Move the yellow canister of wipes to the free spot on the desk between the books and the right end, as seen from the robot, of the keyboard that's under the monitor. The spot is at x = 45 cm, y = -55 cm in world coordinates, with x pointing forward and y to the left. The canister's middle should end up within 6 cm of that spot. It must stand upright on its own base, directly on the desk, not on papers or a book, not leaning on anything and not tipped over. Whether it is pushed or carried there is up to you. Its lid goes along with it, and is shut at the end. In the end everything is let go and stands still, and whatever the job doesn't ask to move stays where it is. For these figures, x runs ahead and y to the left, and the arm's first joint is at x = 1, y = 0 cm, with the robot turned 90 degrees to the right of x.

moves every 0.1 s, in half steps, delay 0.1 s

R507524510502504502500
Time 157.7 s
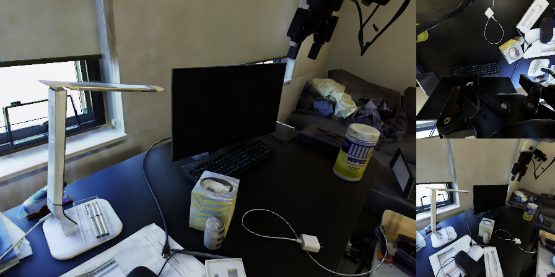C528 R561522409487599508422495438088e645460311

R515548521504506504500
R520572533506510506500
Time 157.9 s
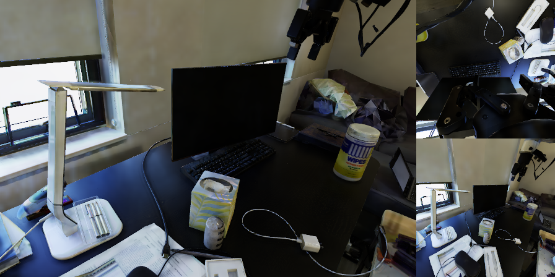C528 R561523410487599508421495438088e646460311

R528584540506512506500
R530590540506514508500
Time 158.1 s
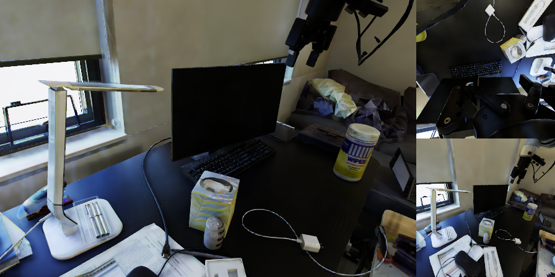C528 R562529412486599509420494440088e646460311

R528590542508514508500
R528590542508514508500
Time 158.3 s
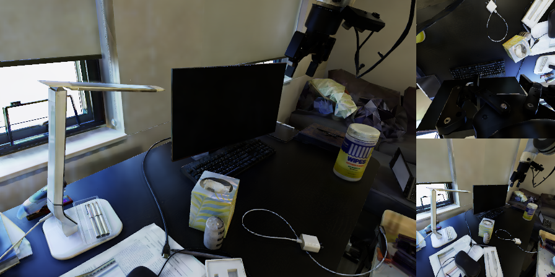C528 R565537416484598511418493443088e645460311

R526588540508514508500
R518564529506512506500
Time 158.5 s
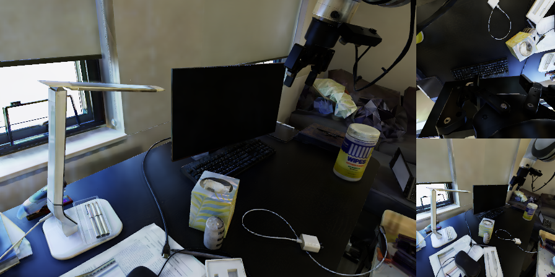C528 R566542418483598513417492445088e645459312

R518564529506512506500
R516566533506514508500
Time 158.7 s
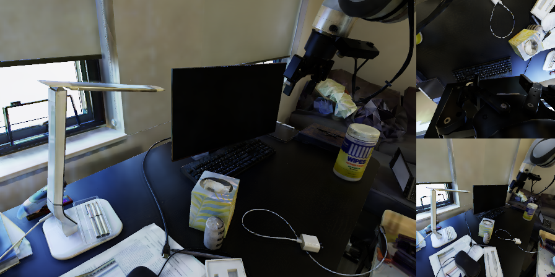C528 R568549420482597515415492448088e644459313

R520578539506516508500
R516564531504514508500
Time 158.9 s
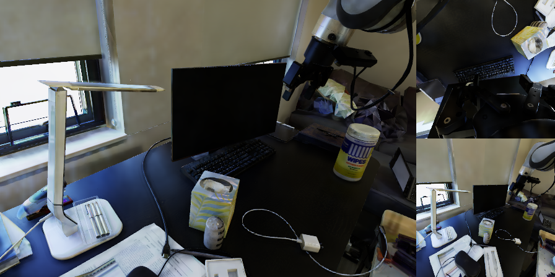C528 R569554423481597517414492450088e643459314

R518568531504514506500
R518570533506516508500
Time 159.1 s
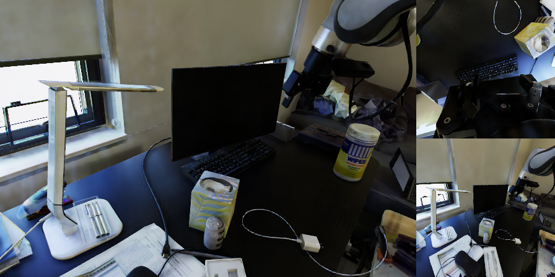C528 R570558424480596518413491452088e642459316

R520578537506518508500
R516564529504514506500
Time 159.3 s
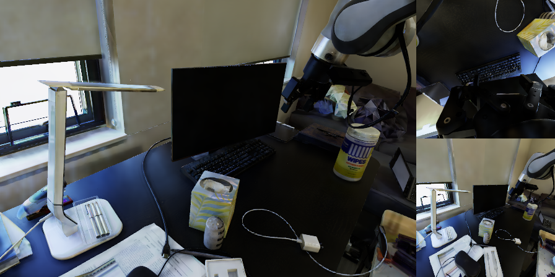C528 R572563426480596520411490455088e640458318

R520566531504514504500
R522570535504516504500
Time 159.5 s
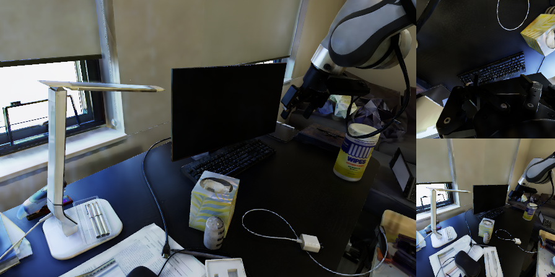C528 R573569428479595521410490458088e638458321

R528578540506518504500
R524564531504514504500
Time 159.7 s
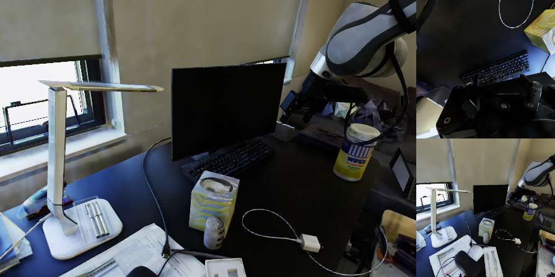C528 R575575431479595524408489462088e636458324

R528568532506514502500
R532568532506512500500
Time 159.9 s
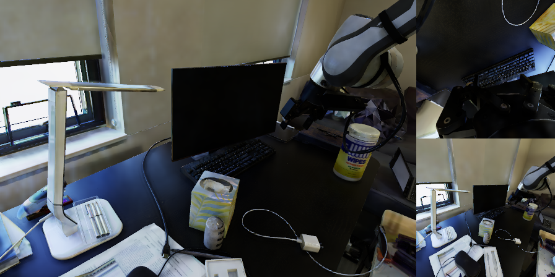C528 R576579432480595525407489465088e634458327

R540576534506514500500
R532562528506510498500
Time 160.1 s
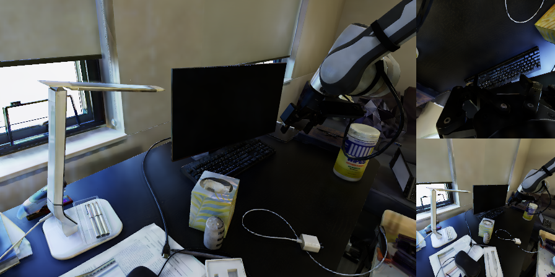C528 R579585434480594527405489470088e630459331

R538562528506510496500
R544562529506510496500
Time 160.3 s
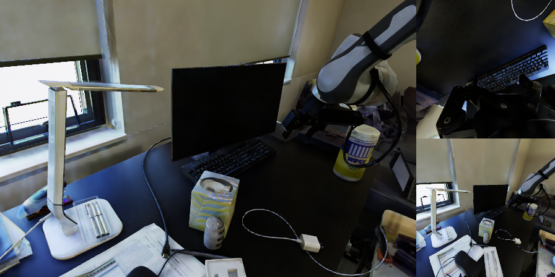C528 R582589436482594528405490472088e628459334

R554568529508512496500
R545552523506510496500
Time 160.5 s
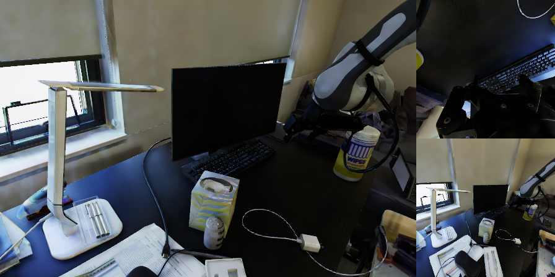C528 R585593437483594529404490475088e625460337

R553550521508510492500
R561546519509510490500
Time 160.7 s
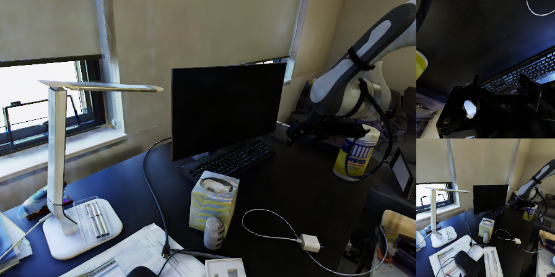C528 R589599439485594531403492479088e622461341

R575548520509512488500
R563538516507510490500
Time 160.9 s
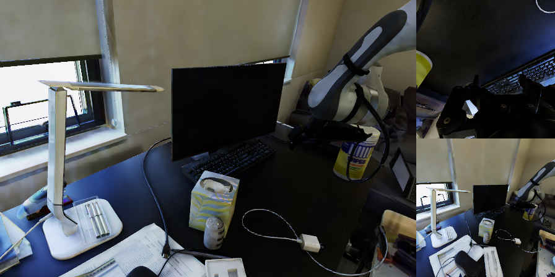C528 R593601439487594533402494481088e620462343

R569534512509510486500
R578530510509512484500
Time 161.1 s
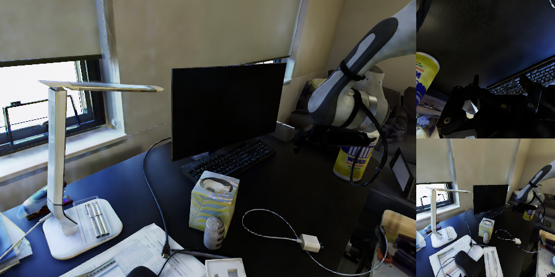C528 R599605441492593535401497485088e618464346

R590530509511514483500
R570522506509510486500
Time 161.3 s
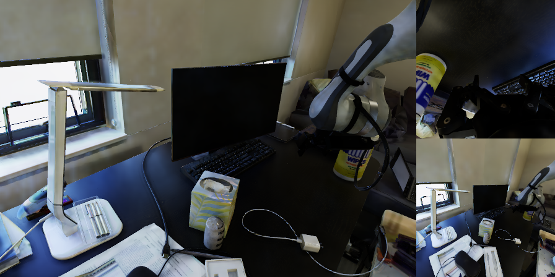C528 R605607441497593537401501488088e616465348

R572520504509510484500
R578516502511512481500
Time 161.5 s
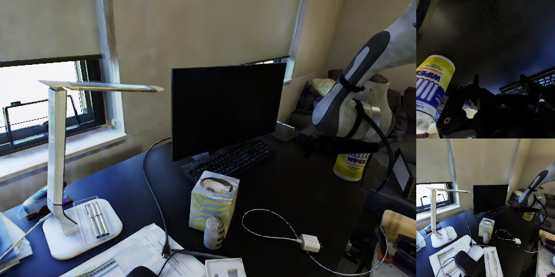C528 R610609441501592538401505490088e615466350

R590514503511514477500
R570510502509512480500
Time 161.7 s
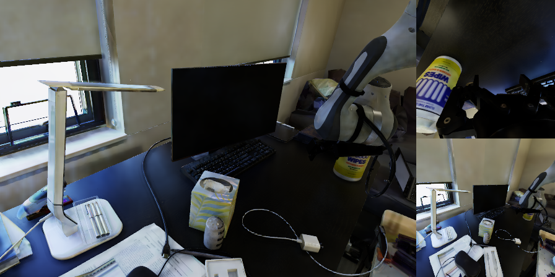C528 R615610441505592540401508493088e613466351

R574508500511510475500
R582504501514510471500
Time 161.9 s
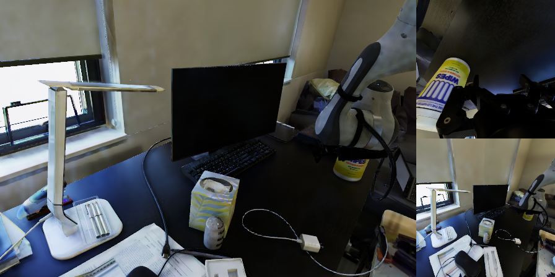C528 R620611441511591541401513497088e610468352

R590504499514510469500
R592504499514508465500
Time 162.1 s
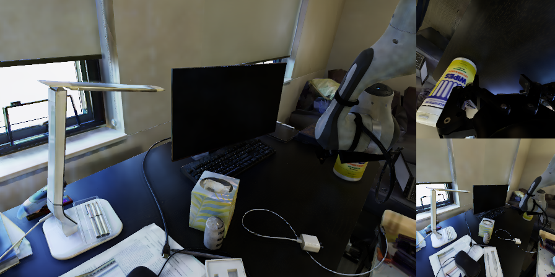C528 R626611441517589543402518501088e606469353

R590500499512508465500
R582498501512508467500
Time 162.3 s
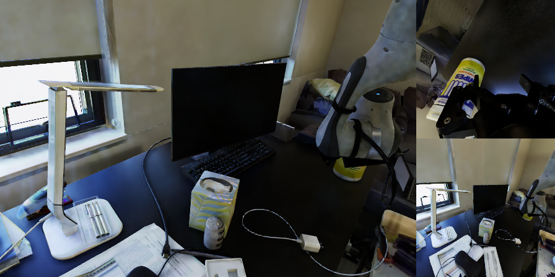C528 R632612440524586545403525504088e602472354

R560496501510504472500
R550494503509502474500
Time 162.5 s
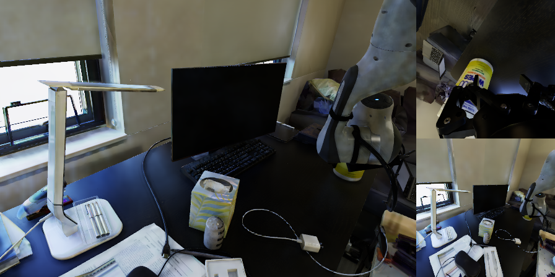C528 R638612440533582547406533507088e597475356

R544492504509502478500
R542490504509504480500
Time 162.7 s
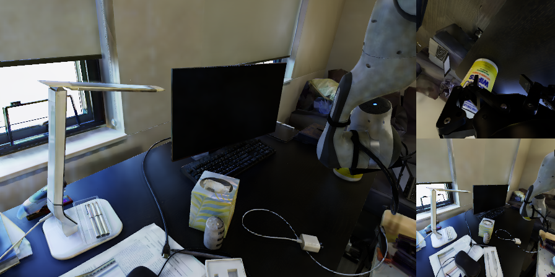C528 R640612440536580548407537508088e594477357

R538490504509504482500e450536499
R532490506507504484500e452534497
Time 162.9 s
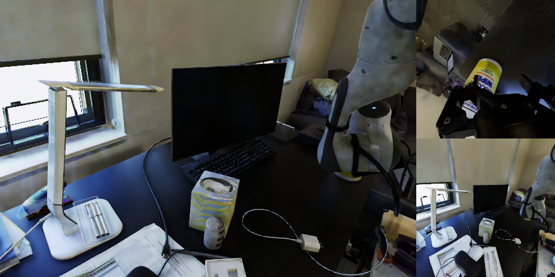C528 R643612439539578548409540509088e592479357

R526490505507502486500
R524492505507502486500
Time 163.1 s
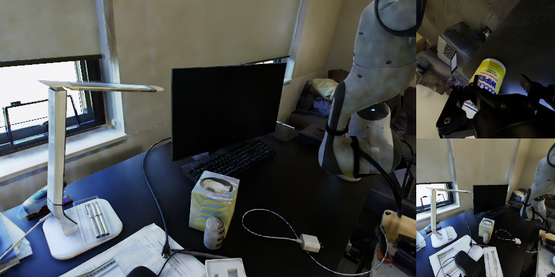C528 R645612439543576549411544510088e588482357

R526492503509502486500
R524492505509504488500
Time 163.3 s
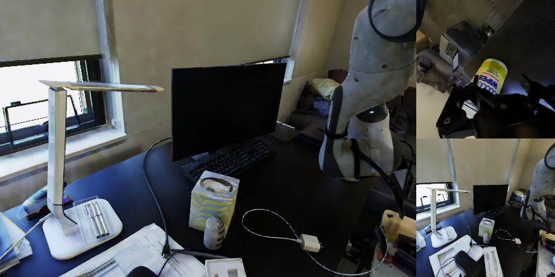C528 R647612439545575549412546510088e587483358

R516492505506504492500
R510492505504502494500
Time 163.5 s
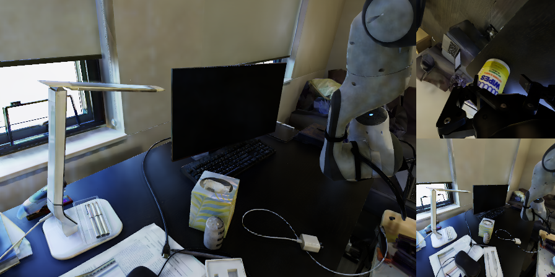C528 R648612439546574550413547511088e585484358

R504490506504502496500
R504488508
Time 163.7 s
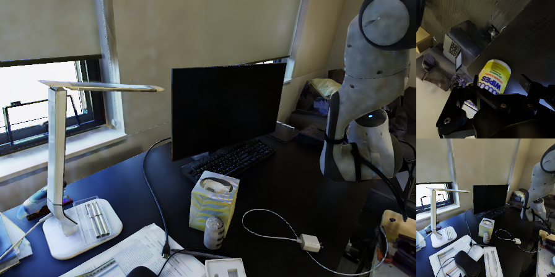C528 R648613439547573549413548511088e585485358

R504488508
R502492508
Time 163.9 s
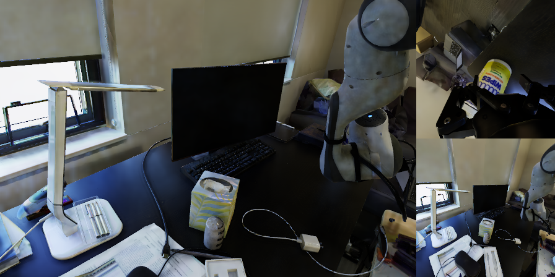C528 R649612439547573550413548512088e584485358

R502496506
R502498504
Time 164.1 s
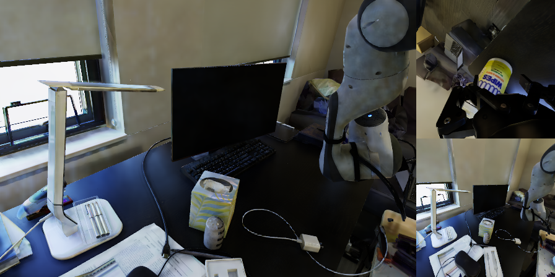C528 R649611439548572550414549513088e584485357

hold
hold
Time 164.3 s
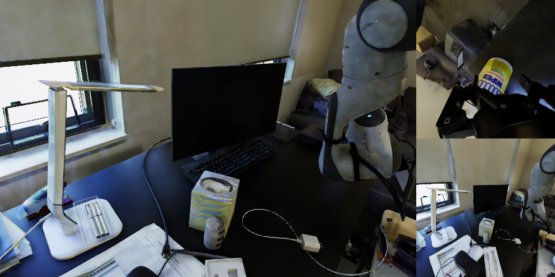C528 R649611440548572550414549513088e583486357

hold
hold
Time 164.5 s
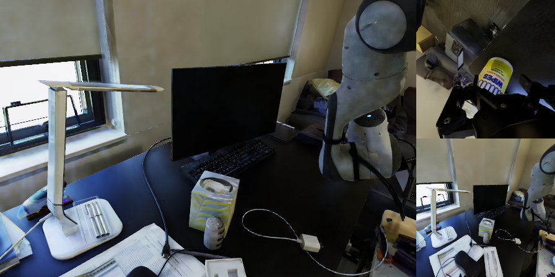C528 R649611440548571550414549513088e583486358

hold
R514516507
R527532516500498500500
R544552531
R556566543500496502500
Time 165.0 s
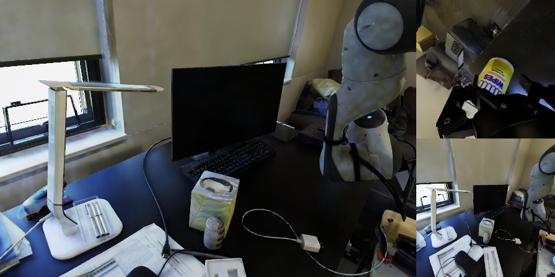C528 R651613441549571551414549513088e585488362

R548558539
R539554550e524552571
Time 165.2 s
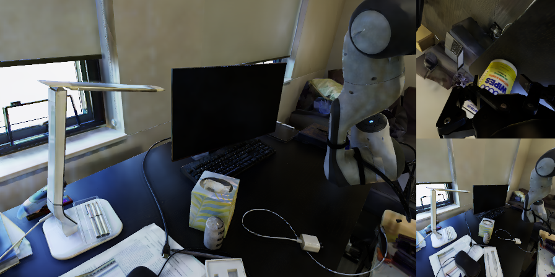C528 R655616443549571551414550512088e587490366

R525550561e513554557
R506538568
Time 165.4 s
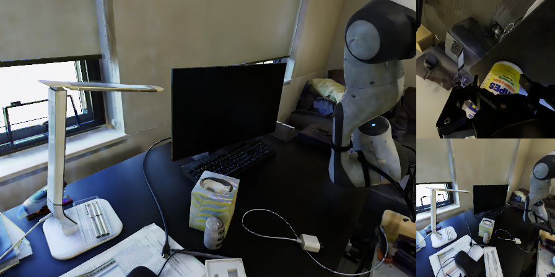C528 R659619446549571551414550513088e589493371

R500530566
R492522564498492502500
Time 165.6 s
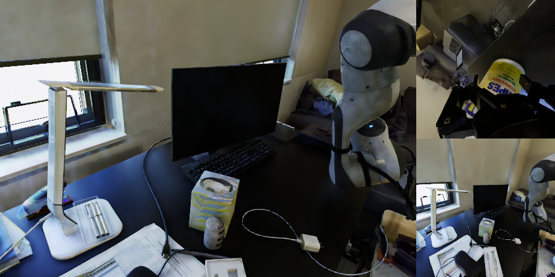C528 R659621452548570552414550512088e589497374

R485518561498488504500
R476516571496482504500
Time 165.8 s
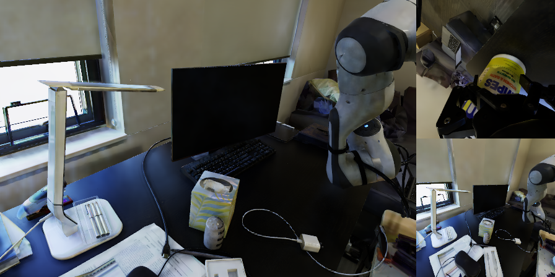C528 R658622456548570553414550511088e588498375

R467514582496478506500
R472512567496482504500
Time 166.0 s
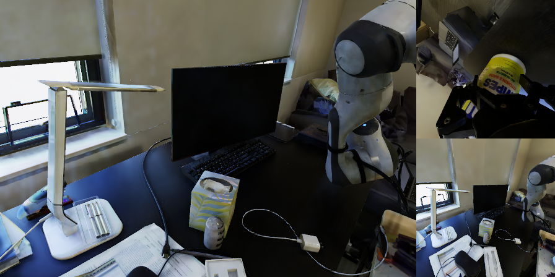C528 R657622460545570555414550508088e589499377

R466512570496480504500
R458514574496476504500
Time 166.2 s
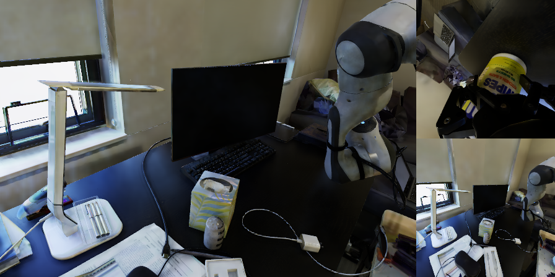C528 R655622465543570557413549504088e591500378

R460516562496478504500
R456514568496476504500
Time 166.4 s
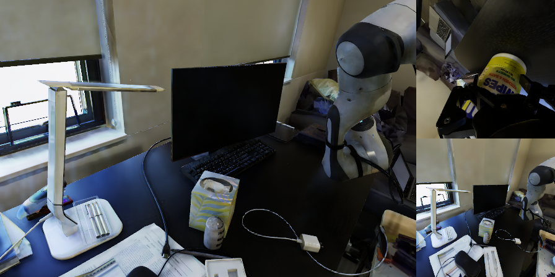C528 R652622470540570559413549500088e592500379

R452514573496474504500
R456514562496476504500
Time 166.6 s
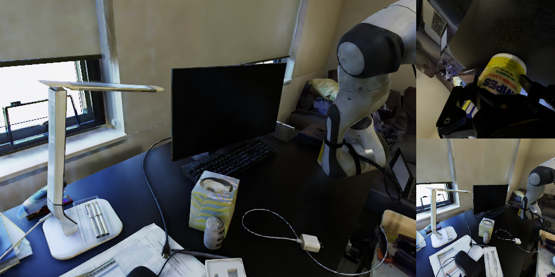C528 R649622474537570561413549496088e593500380

R454512564496476502500e525508521
R455512558496478502500e523508519
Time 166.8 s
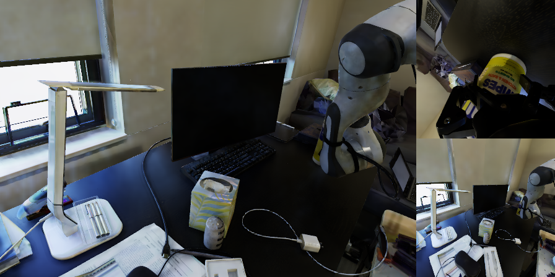C528 R646622479533570563413548492088e595501381

R455512556496478502500
R466512542496484504500
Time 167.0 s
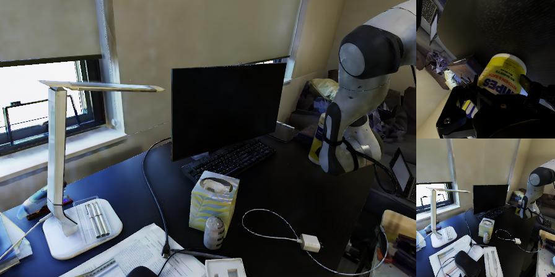C528 R643622482530570565414549487088e596502382

R470512536496486504500
R474512533494488504500
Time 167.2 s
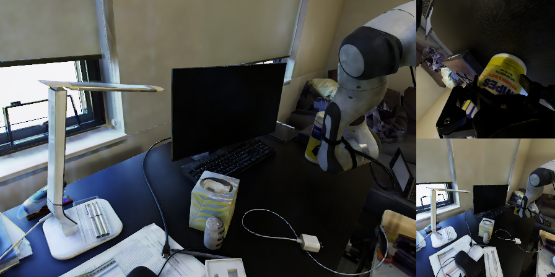C528 R641622486527570566414549484088e596502383

R474512529494488502500
R474512527494488502500
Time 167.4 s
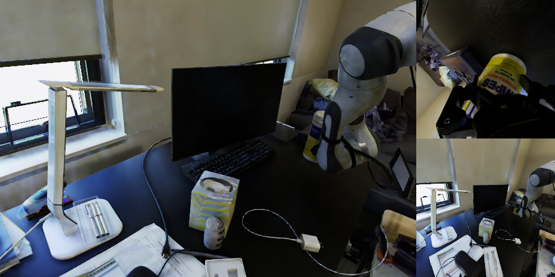C528 R640622487526570566414548483088e597502384

R475512525496488502500
R481512519496490502500
